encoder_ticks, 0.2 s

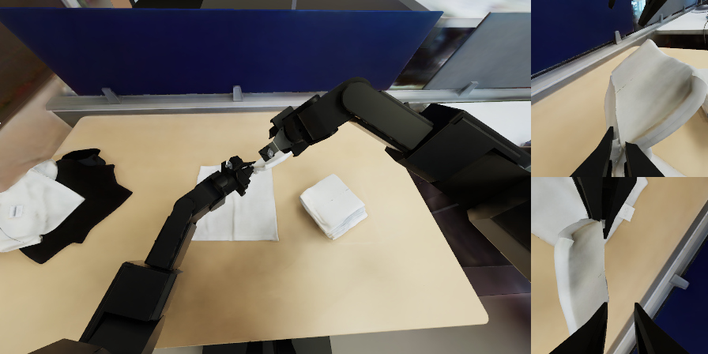R joints -56 25 61 -102 -10 65 48, 546 -13 239, 41 41 -81, 57 58 58, 24. L joints 1 -12 -14 96 2 -32 -8, 526 49 147, 70 -70 -17, -72 -67 -17, 8. Torso joints 40. Base. Camera 225 23 593, 50 -2 -87, -1 -100 2
1415,2330,2741,889,1930,2789,2599,24,2056,1911,1891,3136,2076,1681,1961,8,40,0,0,2048

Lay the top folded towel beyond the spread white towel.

1415,2331,2741,880,1882,2794,2634,40,2056,1911,1891,3136,2076,1681,1961,0,40,0,0,2048
